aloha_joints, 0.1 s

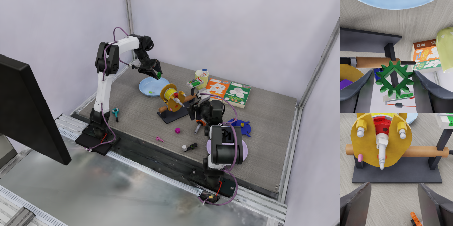R joints 23 60 15 41 -33 -8, 254 -93 174, 54 84 -7, 84 -53 10, 54. L joints -2 117 105 -66 18 -93, 437 205 152, 18 -33 -93, 98 2 19, 40. Camera -623 -412 1006, 65 33 -69, 45 -89 0
[-0.029, 2.047, 1.837, -1.155, 0.321, -1.620, 0.46, 0.409, 1.052, 0.260, 0.712, -0.583, -0.131, 0.62]

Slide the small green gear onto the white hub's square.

[-0.088, 1.962, 1.800, -1.092, 0.339, -1.591, 0.01, 0.364, 1.026, 0.256, 0.654, -0.631, -0.019, 0.61]
